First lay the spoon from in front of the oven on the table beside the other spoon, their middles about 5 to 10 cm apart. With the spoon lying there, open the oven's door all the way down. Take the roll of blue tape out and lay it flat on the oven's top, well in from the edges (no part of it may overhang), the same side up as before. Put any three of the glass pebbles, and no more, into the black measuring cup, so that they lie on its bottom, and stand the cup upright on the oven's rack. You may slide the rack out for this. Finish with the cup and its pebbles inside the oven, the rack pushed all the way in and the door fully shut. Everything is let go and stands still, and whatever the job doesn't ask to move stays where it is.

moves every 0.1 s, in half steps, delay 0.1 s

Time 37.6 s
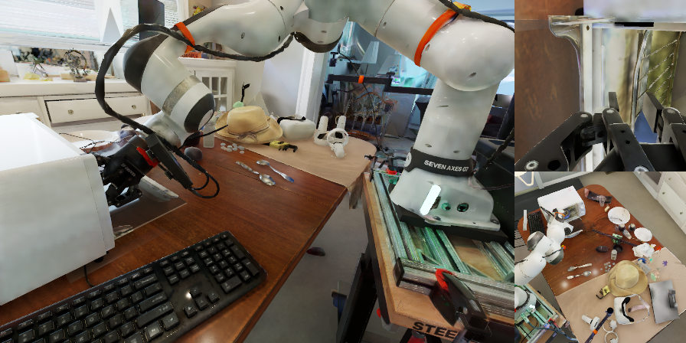C525 R421578349446555437465416458026e538476419

R502498499498498501479
R502498499497498499488
R504500500499498498493
R504500500499498498493
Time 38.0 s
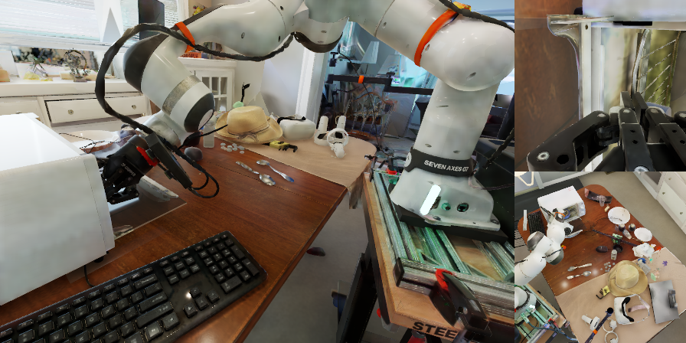C525 R421578349446555436465416458007e538476419

R504500500500500500493
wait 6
R510500508
R518500517
R530500533
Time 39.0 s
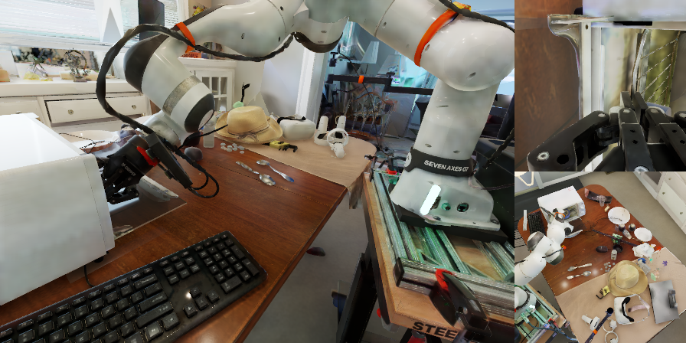C525 R421578349446554436465416458007e539475420

R544500546
R556500561
R565500572
R569500574
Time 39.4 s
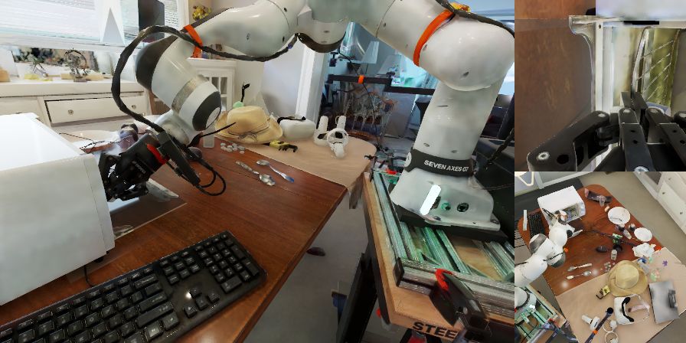C525 R425578354445554436465416459007e542475425

R565500572
R559500562
R542500544
R537500536
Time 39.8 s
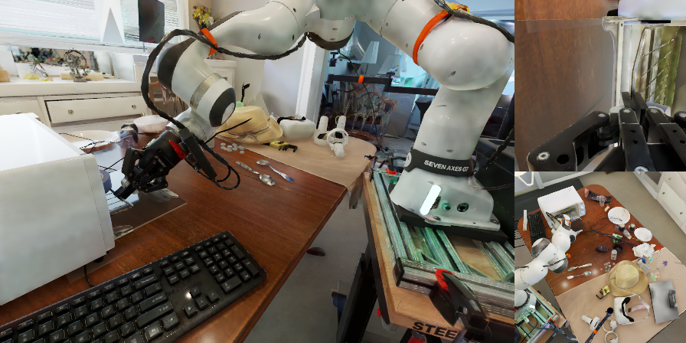C525 R433578363445553435465415460007e548472432

R531500530
R529500527
R528500525
R528500525
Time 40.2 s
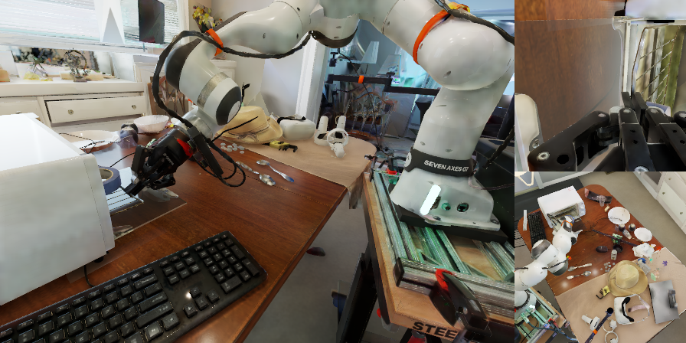C525 R436578367445553436465415460007e550471435

R527500523
R527498523
R527498523
R524498518
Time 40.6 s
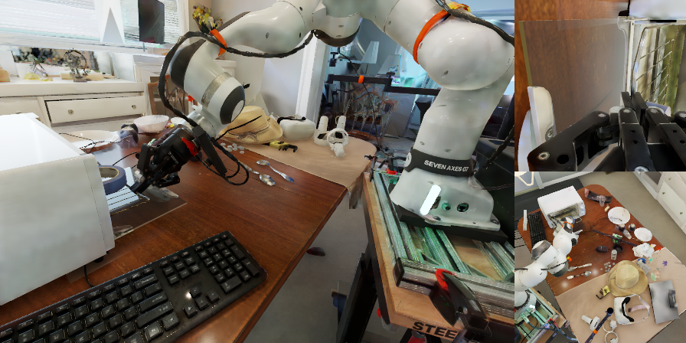C525 R438578369445553436465415460007e552470436

R518498513
R515498509
R513498506
R513498506
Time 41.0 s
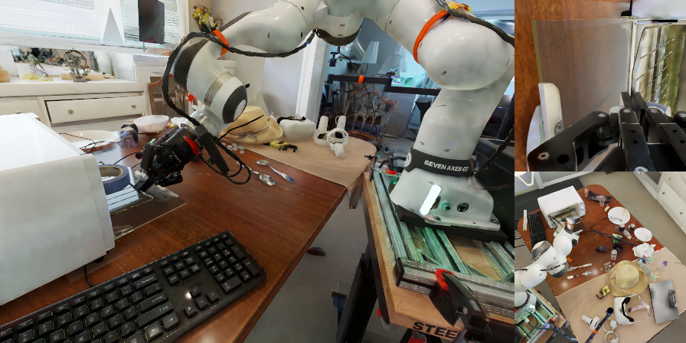C525 R439578370445553436465415460007e553469437

R513498506
R512498504
R511498502
R508498502
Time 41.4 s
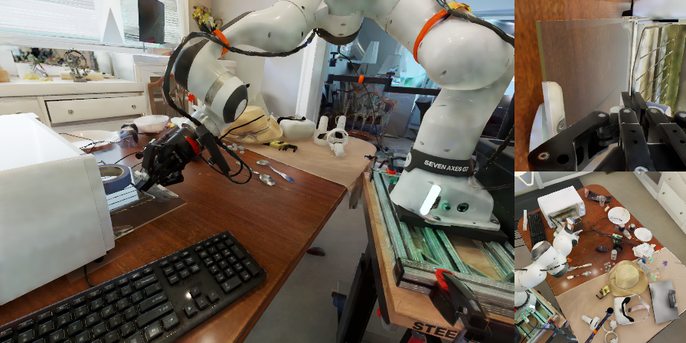C525 R439578371445554436465416460007e553469437

R507498500
R506498498
R506498498
R506498498
R506498498
R506498498
R505498497
R505498497
R505498497
R505498497
R506498498502498499538
R506498498502498499538
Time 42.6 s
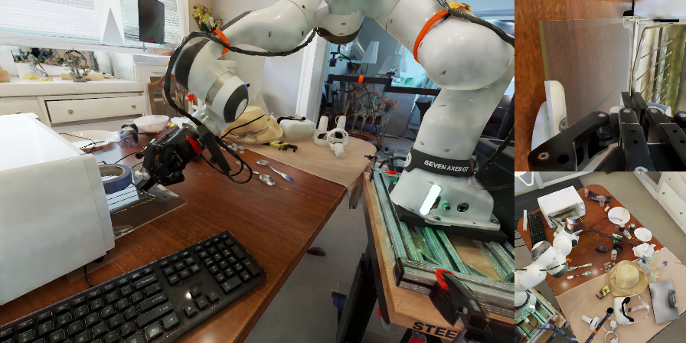C525 R440578371445554436465416459007e554468437

R505498497502498499536
R493492500501500502527
R484488501499500503519
R482490502499500503510
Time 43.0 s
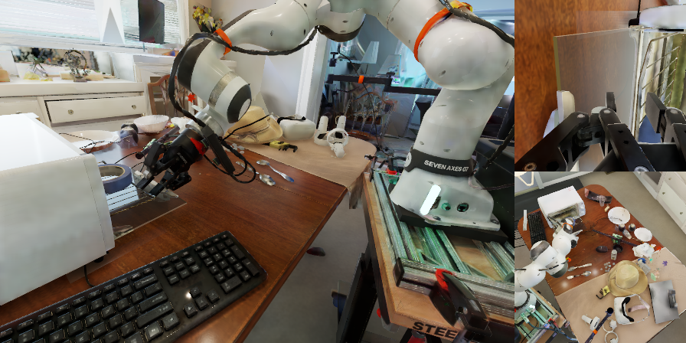C525 R442579371447556436464417458039e554467437

R484494501
R486500500
R488504500
R492506498
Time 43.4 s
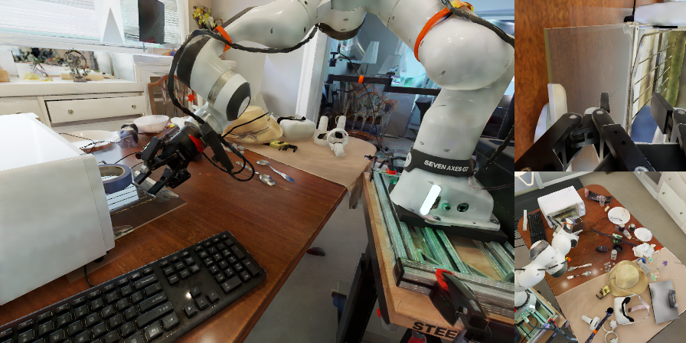C525 R441577371446555436465416458045e554466436

R493506497
R495506496
R496504498
R496504498
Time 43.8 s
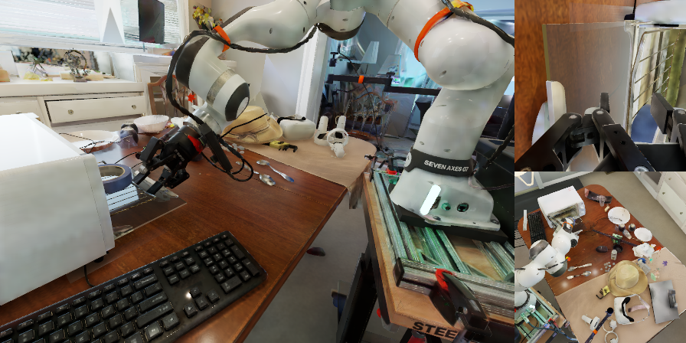C525 R441577371446555436465417457045e554466436

R504496507
R511490514
R514476526506500498500
R519462538513498499500
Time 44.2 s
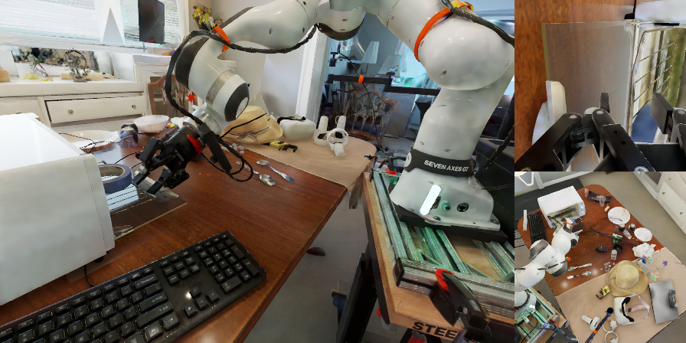C525 R440578372446555436465417458045e554466435

R510452538529494498500
R504446533544488495500
R499448524554486492500
R494450516560486490500
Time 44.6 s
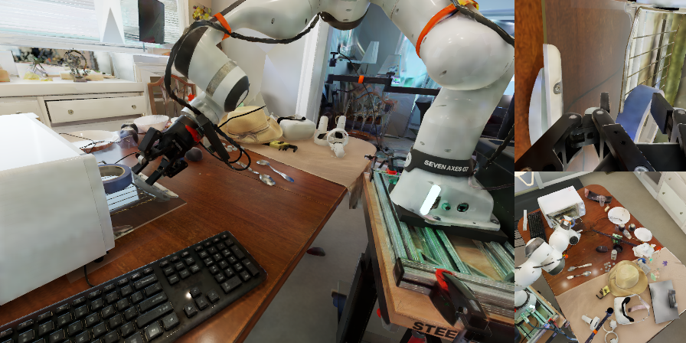C525 R438573377447561441466421449045e554459430

R488450515563486491500
R484452520564488492500
R480460527563490495500
R477468531561490494500
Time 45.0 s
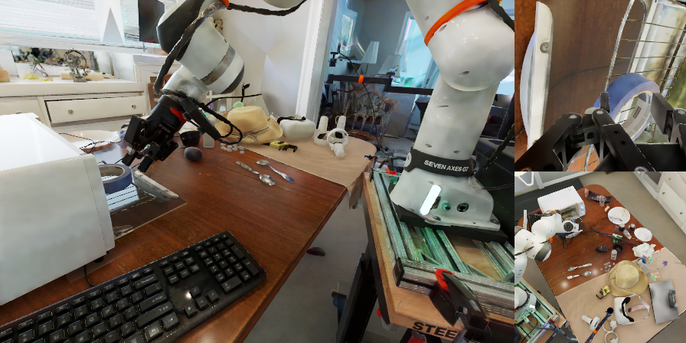C525 R434567378453578458468441426045e551447410

R476482532561490494500
R473492532558490494500
R475504528553490494500
R477512524547490491500
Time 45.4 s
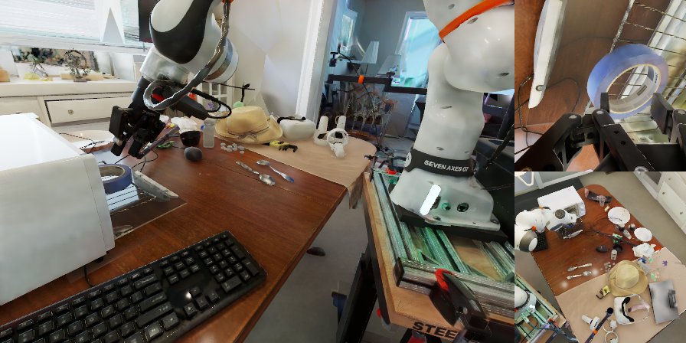C525 R428561381456588481471466411045e551442392

R482518524540490491500
R490524521526492493500
R490530518523494495500
R491536520522494493500
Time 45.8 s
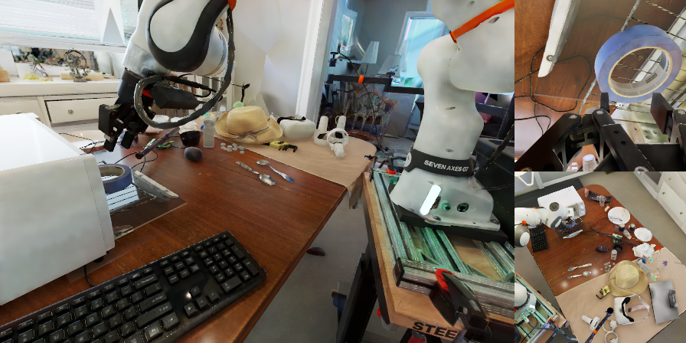C525 R424559383457590495474483405045e550443382

R490536518523494492500
R489536512523492492500
R488534510523492492500
R492536510520494494500
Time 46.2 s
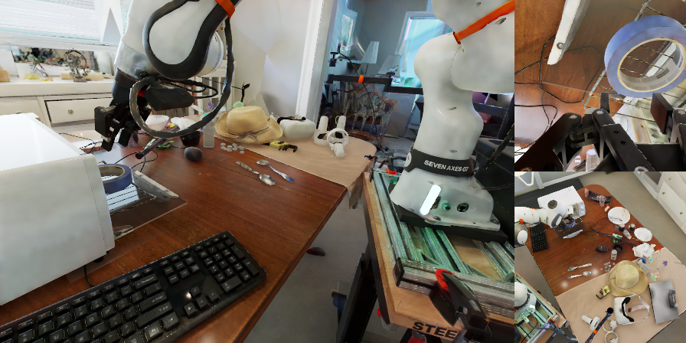C525 R422559385458591504475492403045e549444377

R496536509513494494500
R504538509508496495500
R506536510506496494500
R509534511506496494500
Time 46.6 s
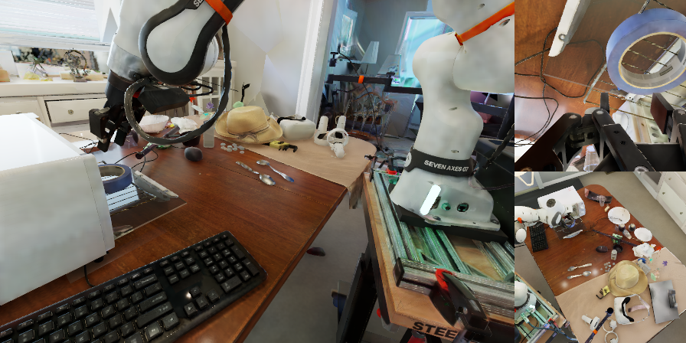C525 R420559385458591508476497403045e548446375

R510534508506496494500
R508530505504498495500
R505522504
R501510502
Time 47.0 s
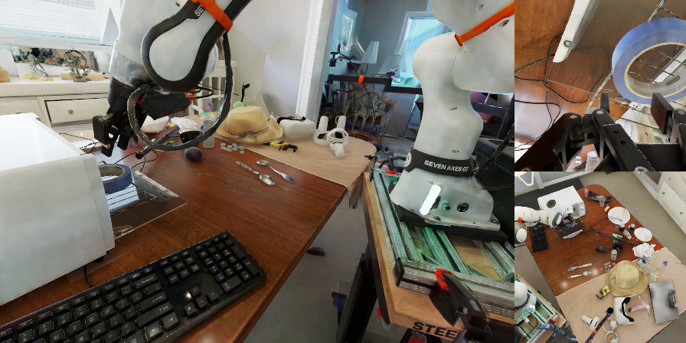C525 R421562386460591509477500403045e547447375

hold
R498496501
R498496501
R501498502
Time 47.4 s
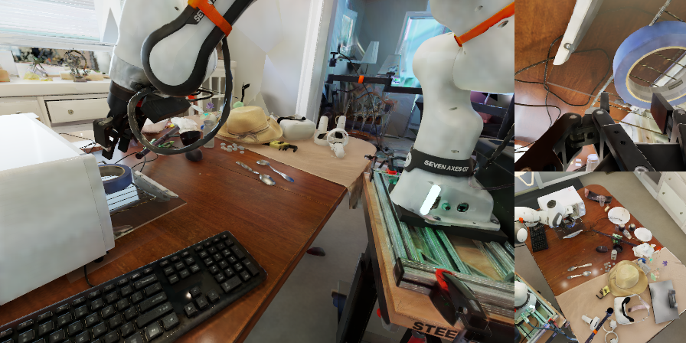C525 R421563386460591510477500403045e546448374

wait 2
R502500496
R502500496
R502500496
R503498498
hold
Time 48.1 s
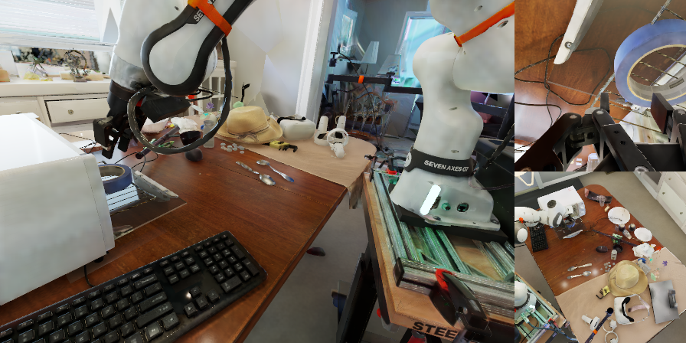C525 R421563386460591510477500403045e546448375

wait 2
R503514501
R504530502
R504530502
R502538503
R498538504
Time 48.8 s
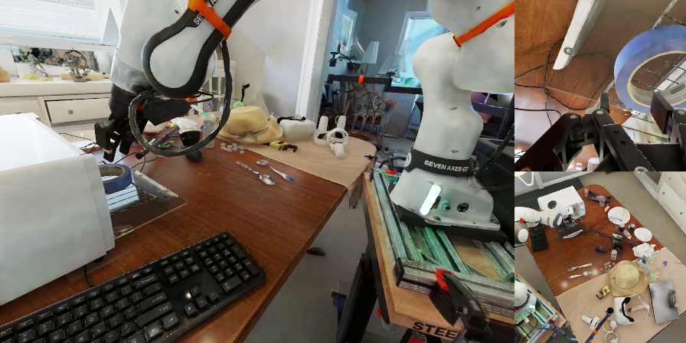C525 R421566386462592509477500403045e545448375

R494538502
R492534503
R489530502
R489528502
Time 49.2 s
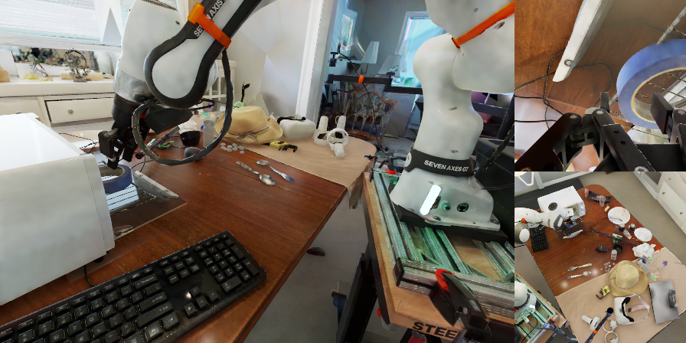C525 R422570387463592509477500403045e544450375

R487526501
R487526501
R487520501
R485514502
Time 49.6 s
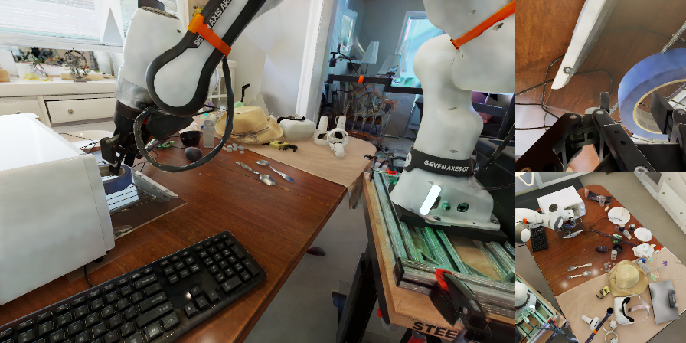C525 R423573387463592509477500403045e543452375

R485508502
R484504501
R484504501
R484504501
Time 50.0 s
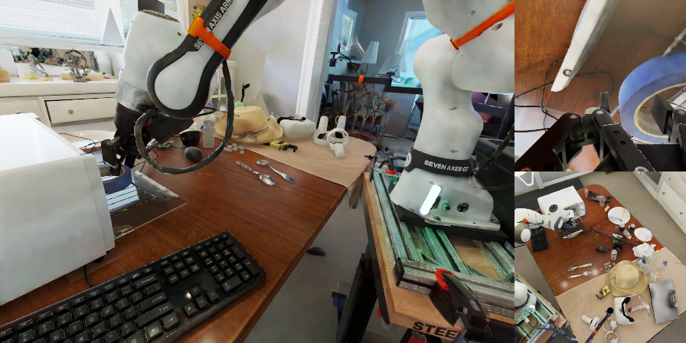C525 R423574387463592509477500403045e543452375

R487506501
R491506501
R496504500
hold
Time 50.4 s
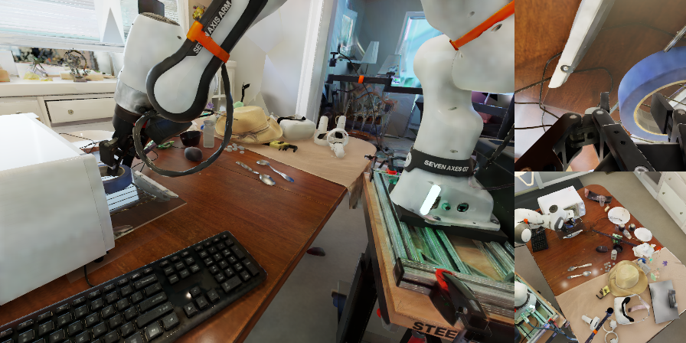C525 R421575387461591509477500403045e542453375

hold
hold
hold
hold
hold
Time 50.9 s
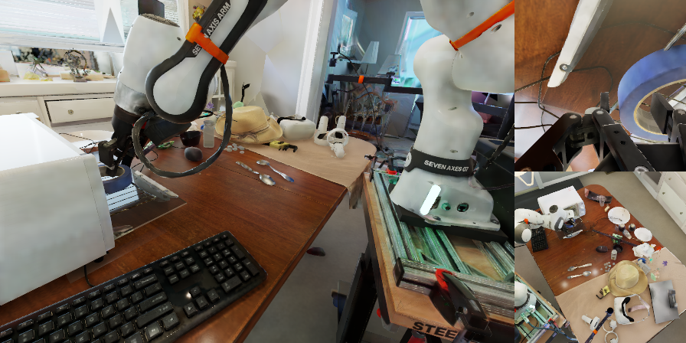C525 R421575387460591509477500403045e542454375

R503500501500498500460
R503500501500498500460
R503500501500498500460
R503500501500498500467
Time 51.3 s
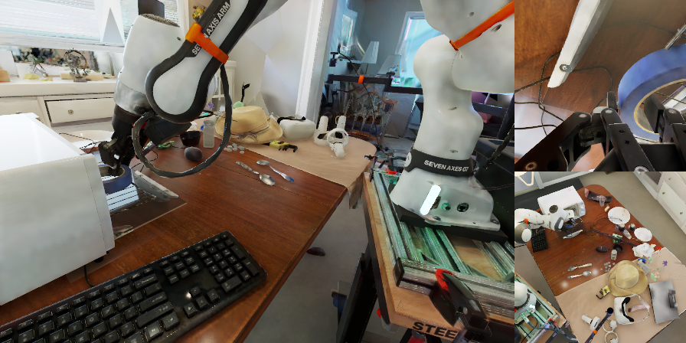C525 R421575387460591509477500403028e542454375

R503500501500498500476
R503500501502498499479
R503500501502498499479
R503500501502498499479
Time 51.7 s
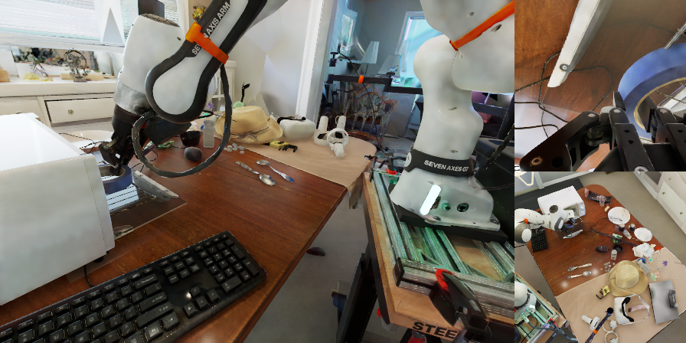C525 R421575387460591509477500403020e542454375

hold
hold
hold
hold
hold
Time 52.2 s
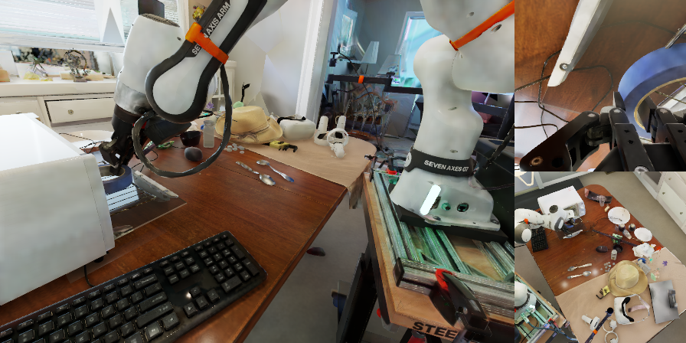C525 R421575387460591509478500403020e542453375

hold
R508486505
R512472511
R519442519
R525414524
R526378519
R526352512
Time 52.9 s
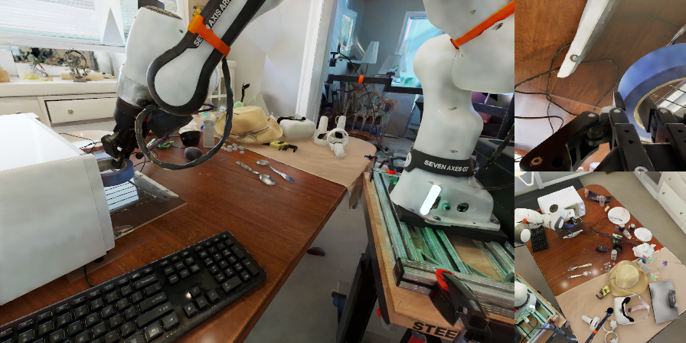C525 R421569390460591510478501402020e544450376

R524336504
R522332498
R515338486
R508346476
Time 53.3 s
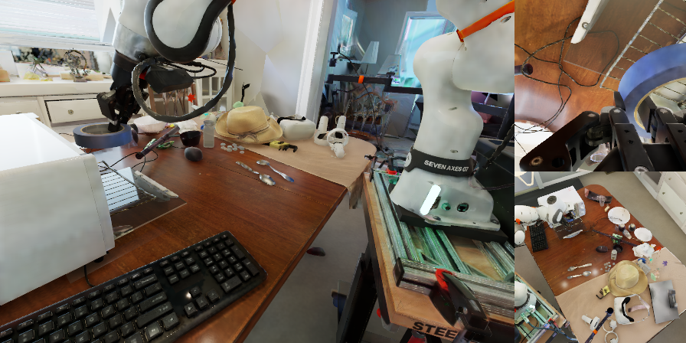C525 R422547391460591509479500402020e553440378

R490392454
R471434436
R454470425500506500490
R441494419502508499490
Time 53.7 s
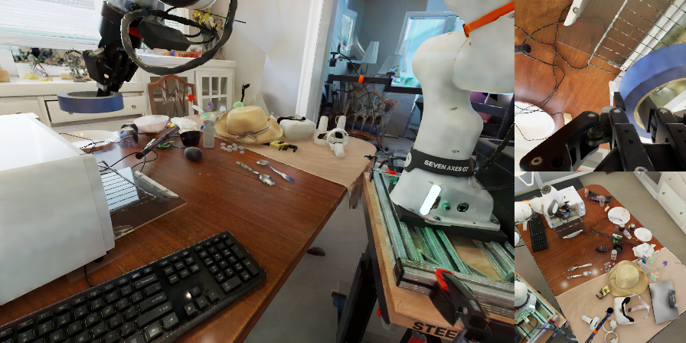C525 R422531384460591507481499402020e559435377

R431502418503508501490
R425504420503508501490
R422504419503508501490
R421504418503508501490
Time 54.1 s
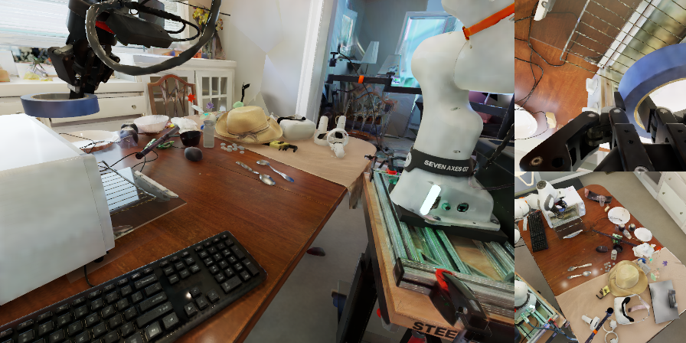C525 R416532371461592507481499402020e554439373

R419502419502510503490
R420504420502510503490
R426506426502508503490
R433506436504508502490
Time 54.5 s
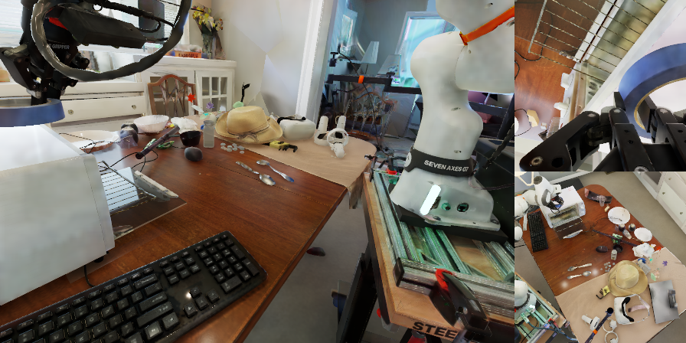C525 R408533359461592507481499402020e548447369

R439506446504508502490
R451502465504508502490
R460508478502508503490
R469514489502510503490
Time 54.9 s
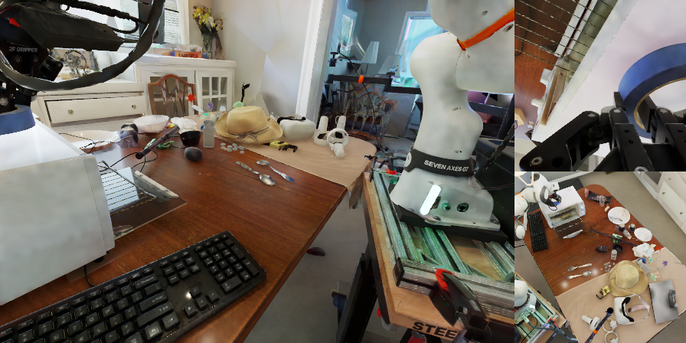C525 R402535351461592507481500402020e544454366

R477518493501510502490
R480518494501508502490
R481516496501508502490
R482514495501508502490
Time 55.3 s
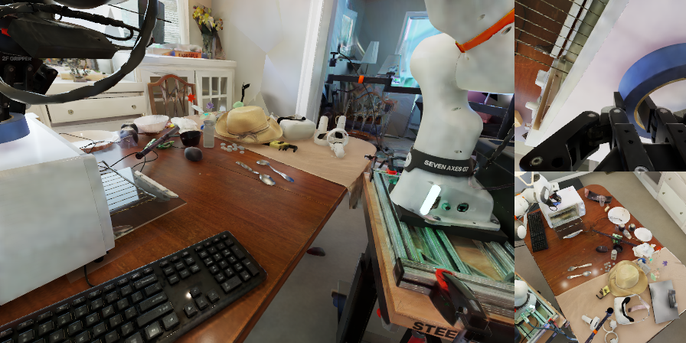C525 R401538350461592508481500402020e542457365

R482514495499508503490
R482512495500508504490
R482506495500508504490
R482500495500508504490
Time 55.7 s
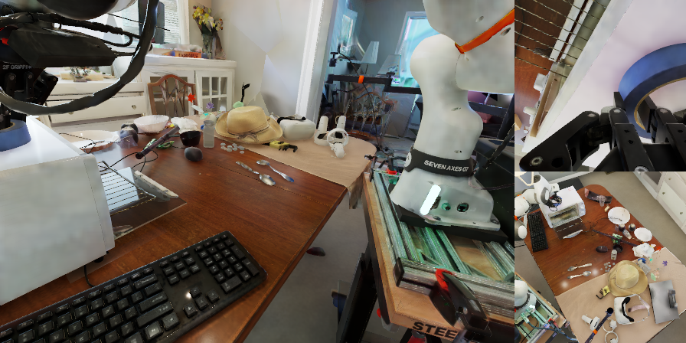C525 R401540350462592508481501402020e541458364

R482500495500508504490
R483500496500508504490
R483500496500508504490
R486500497499506503490
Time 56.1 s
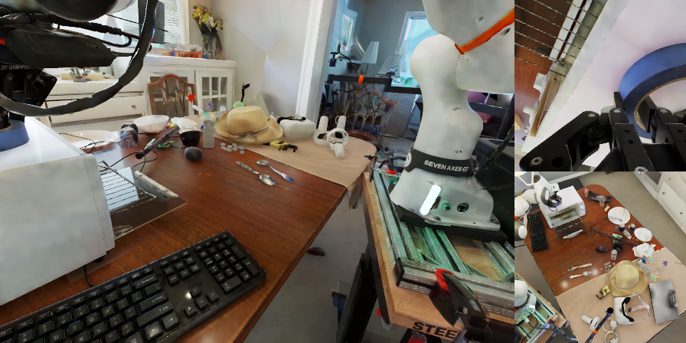C525 R400540350462592509480501402020e541459364

R489500498
R493500500
R497500502
hold
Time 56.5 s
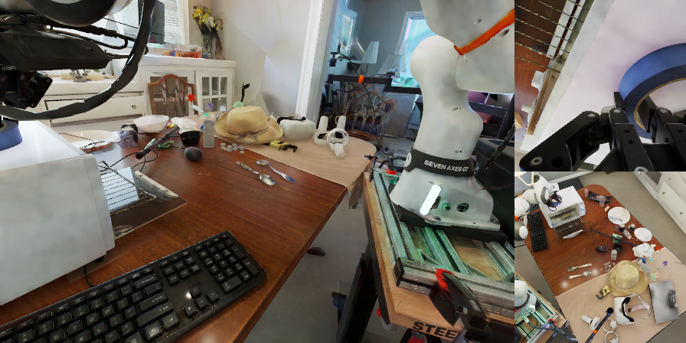C525 R398541349460591509478500403020e540461364

R504500502
R506498501
R506498501
R504498500
R504498500
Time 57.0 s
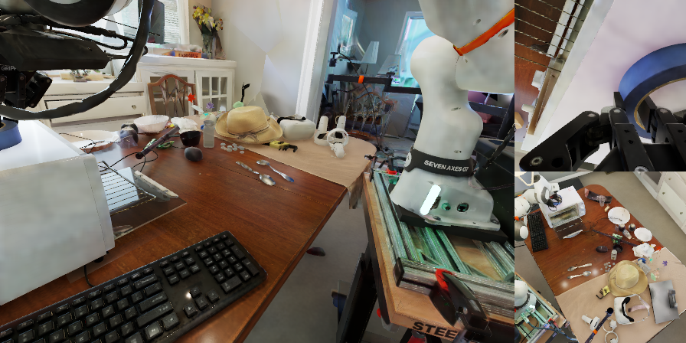C525 R398541349460591509477500403020e540461364

R504498500
hold
hold
R503498501500500500514
R503498501500500500511
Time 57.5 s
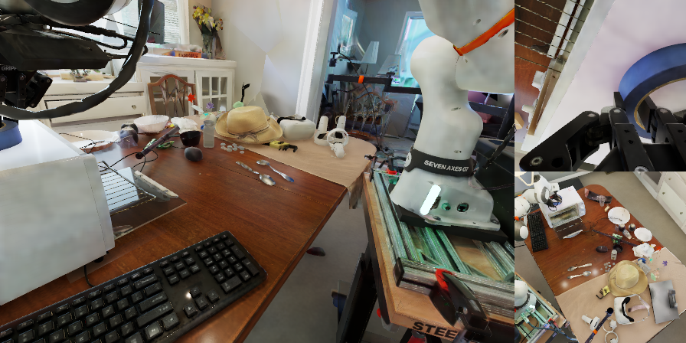C525 R398541349461591509477500403020e540461364

R503498501500500500511
hold
hold
hold
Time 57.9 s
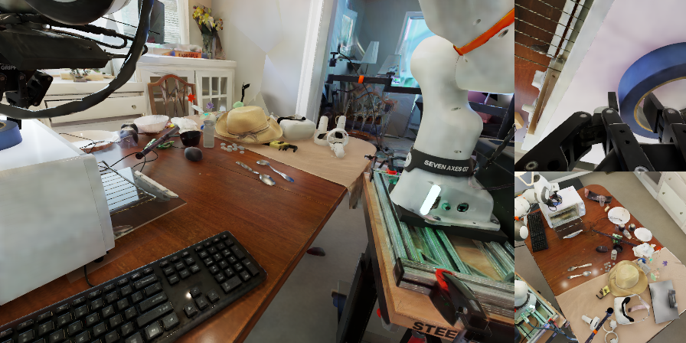C525 R398540349461591509477500403031e540461364

R504502500
R504502500
R504502500
R504502500
R504502500
R504492500
R506482498
R511464498
R514448496
R523420509501496497500
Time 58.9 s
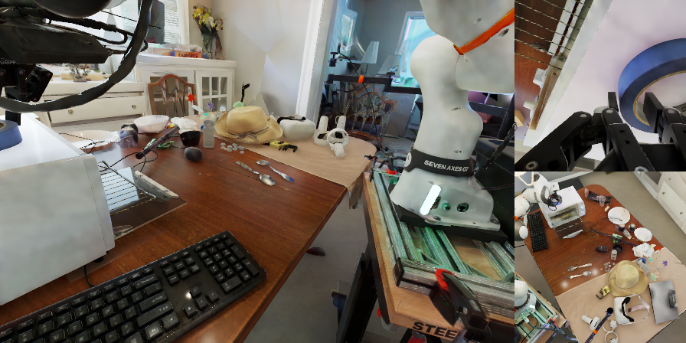C525 R398538349460591509477500403031e541459365

R530398524501494497500
R542428547501488494500
R554468565503484493500
R561510580502480492500
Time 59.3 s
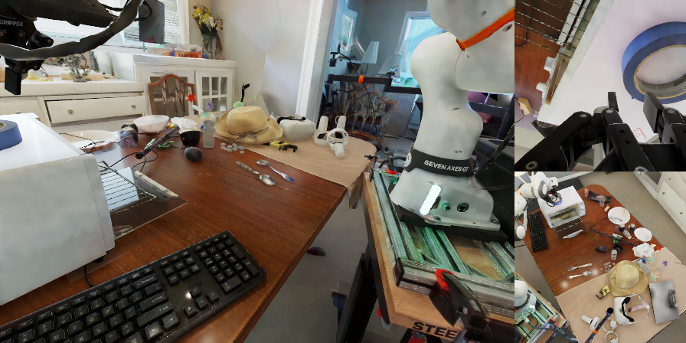C525 R402525352461592509479501402031e544453367

R551526565502482492500
R549532561500482496500
R548530560501480497500
R549532566499478498500
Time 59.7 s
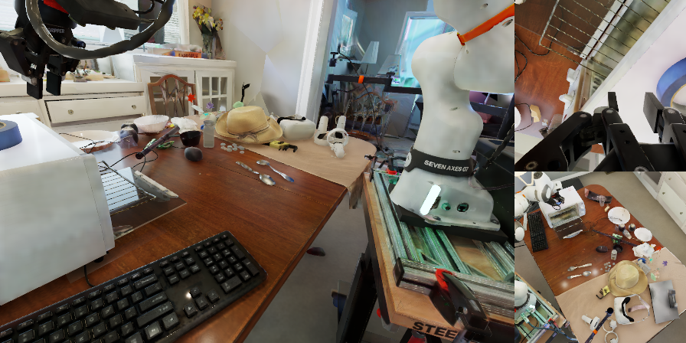C525 R409528363465593508486504401031e549445372

R540522555499482498500
R541522560497482499500
R542522561497482499500
R546526568496480498500
